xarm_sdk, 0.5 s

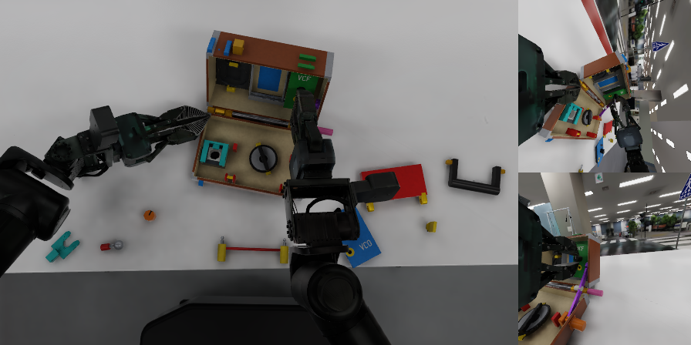R 570 -78 98, 92 11 -38, -39 8 -92, 16. L 544 93 36, 40 -86 -32, -91 -42 -1, 0. Camera 303 -1 843, 17 -1 -98, 2 -100 2
right.set_servo_cartesian([569.6, -77.7, 98.3, -112.4, 6.6, -86.2])
right.set_gripper_position(141)
left.set_servo_cartesian([544.4, 93.3, 36.4, -177.9, -71.3, -67.1])
left.set_gripper_position(0)

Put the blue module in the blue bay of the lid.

right.set_servo_cartesian([570.1, -76.6, 97.6, -112.5, 5.8, -85.4])
right.set_gripper_position(0)
left.set_servo_cartesian([538.6, 96.2, 24.7, -180.2, -69.7, -64.6])
